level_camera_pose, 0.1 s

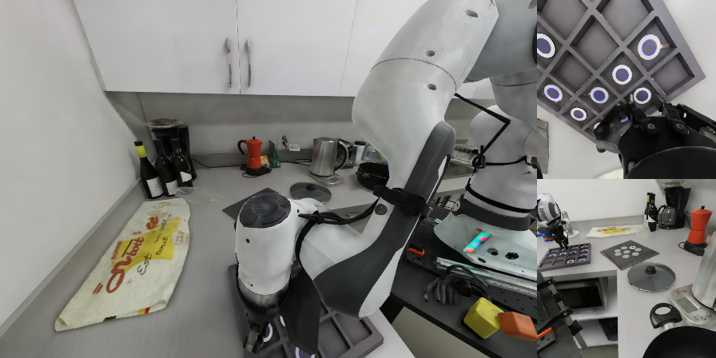R -3 476 181, 0 100 0, -34 0 -94, 48. Camera 498, 1 46 89, 100 -2 0
R499619295500600500466500406048

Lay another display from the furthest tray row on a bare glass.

R499620295500600500466500406047
